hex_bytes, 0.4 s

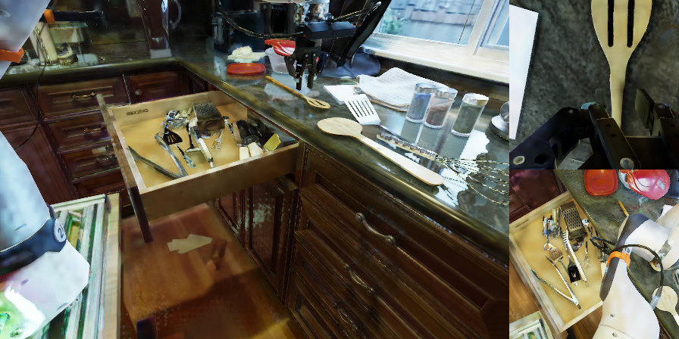R 151 252 845, 2 100 2, -92 2 -39, 31. Camera 293, 0 55 83, 100 0 0

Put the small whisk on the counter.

5B5C6977E8047FE9A5A1D
